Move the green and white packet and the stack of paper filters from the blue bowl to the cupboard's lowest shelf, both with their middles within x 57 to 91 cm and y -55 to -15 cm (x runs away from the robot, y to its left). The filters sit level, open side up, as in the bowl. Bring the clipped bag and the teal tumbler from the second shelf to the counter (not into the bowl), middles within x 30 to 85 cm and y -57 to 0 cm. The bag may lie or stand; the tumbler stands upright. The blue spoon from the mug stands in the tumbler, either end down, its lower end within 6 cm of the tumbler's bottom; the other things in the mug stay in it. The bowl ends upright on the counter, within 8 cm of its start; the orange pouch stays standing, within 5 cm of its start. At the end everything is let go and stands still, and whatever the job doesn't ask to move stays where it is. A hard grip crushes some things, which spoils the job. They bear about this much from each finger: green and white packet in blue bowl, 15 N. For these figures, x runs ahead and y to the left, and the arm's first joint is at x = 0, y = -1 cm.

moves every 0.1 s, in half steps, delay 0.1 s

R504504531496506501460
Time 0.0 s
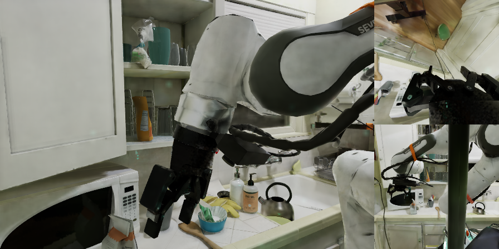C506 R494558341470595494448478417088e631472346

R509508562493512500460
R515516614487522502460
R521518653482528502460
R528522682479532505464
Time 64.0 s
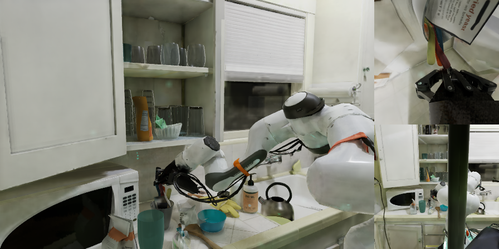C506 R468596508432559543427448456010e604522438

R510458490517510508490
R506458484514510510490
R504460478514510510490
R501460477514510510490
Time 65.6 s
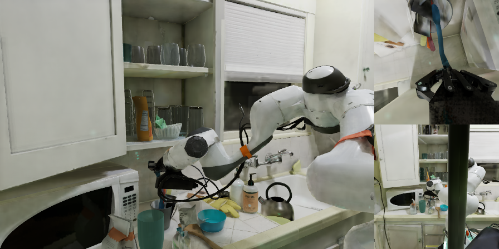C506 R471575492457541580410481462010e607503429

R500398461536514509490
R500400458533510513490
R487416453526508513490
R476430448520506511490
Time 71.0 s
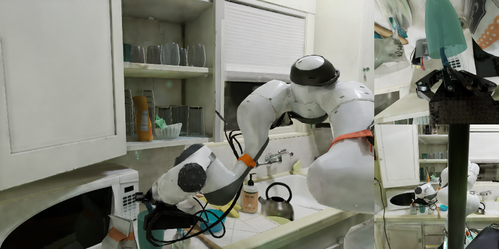C506 R468592451456549575410482460010e596498426

R494500495
R498502497
R499502498
hold
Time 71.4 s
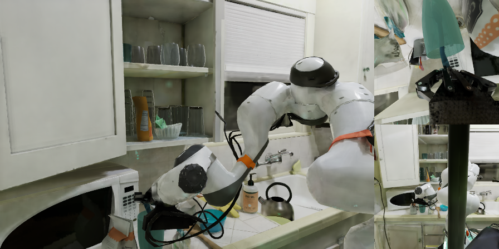C506 R467592450454548575411480459010e596499427

hold
hold
hold
R502498499500500500535
R502496499500500500535
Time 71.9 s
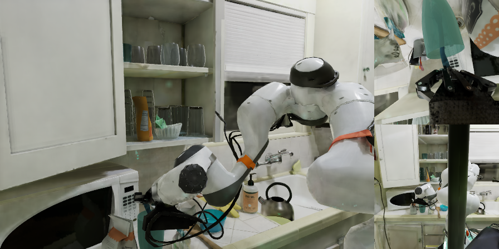C506 R467592450454548575411480459010e596499427

R508476490500500500534
R512456482500500500525
R518430473500500500517
R528414471499500498508
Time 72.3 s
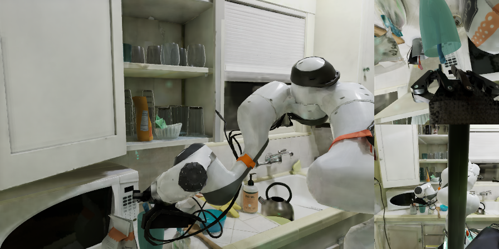C506 R465589449453547574412478458041e597498427

R535410476501500494500
R536412482502502492500
R531442488502502492500
R526470492502500492500
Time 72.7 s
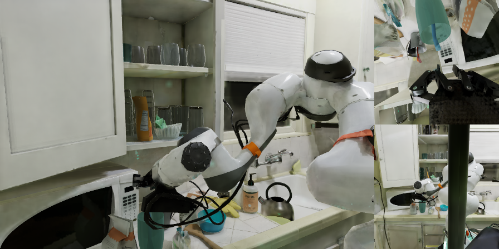C506 R467574445452547574412477459045e603495424

R522492497502500492500
R520500498499500491500
R519498499500500493500
R517496500500500493500
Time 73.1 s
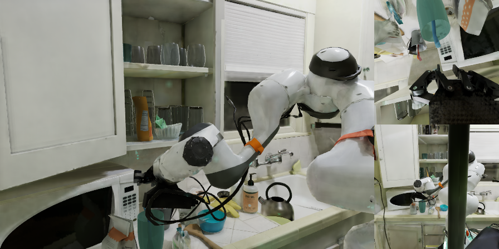C506 R468573445453548574412478458045e605493422

R516496501501500494500
R510496500
R504498499
hold
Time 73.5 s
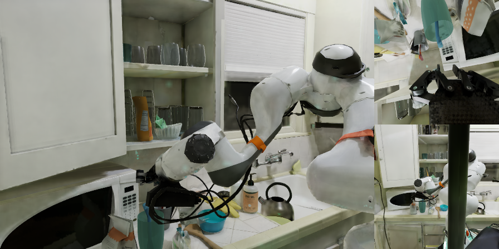C506 R470573445454549574411480458045e606492421

hold
hold
hold
hold
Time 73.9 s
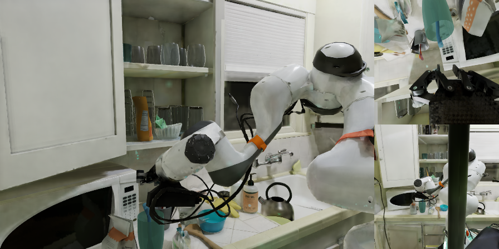C506 R470573445454548575411481458045e606491420

hold
hold
hold
hold
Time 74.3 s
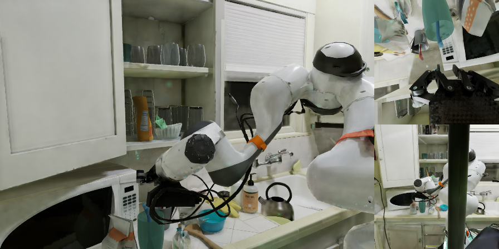C506 R470573445454548575411481458045e606491420

hold
hold
hold
hold
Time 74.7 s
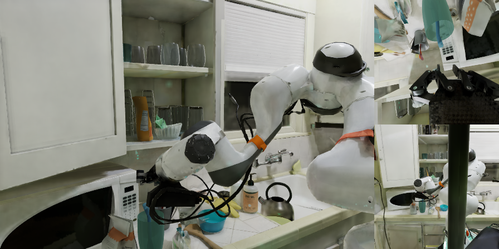C506 R470573445454548575411481458045e606491420

hold
hold
hold
hold
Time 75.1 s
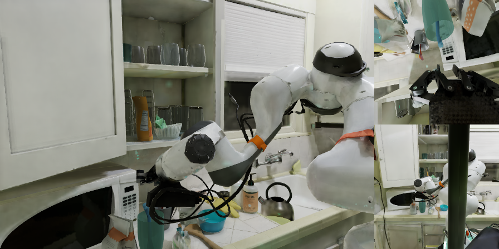C506 R470573445454548575411481458045e606491420

done
